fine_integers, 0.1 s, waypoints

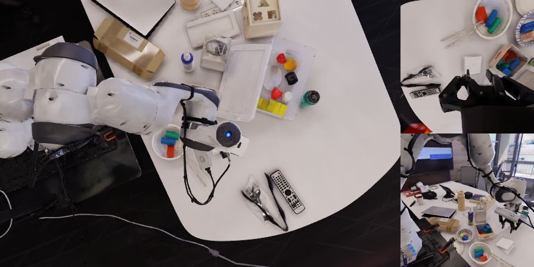R 518 -300 180, -4 0 -100, 6 100 0, 53. Camera 436 -316 1342, 3 6 -100, 92 -40 0
51765,-29998,17980,-894,-30991,25,5332

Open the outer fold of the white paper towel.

53795,-31997,15479,-981,-30826,-272,4625
